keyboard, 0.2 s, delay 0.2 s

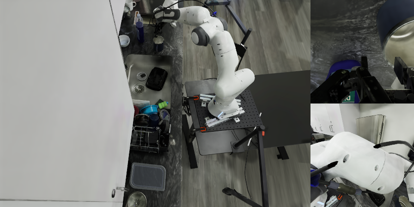R 4 1225 1257, -35 94 -4, 12 1 -99, 42. Camera 1489, 0 89 45, 100 0 0

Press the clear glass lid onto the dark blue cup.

> a10 r6 s18 q1 l1 x1
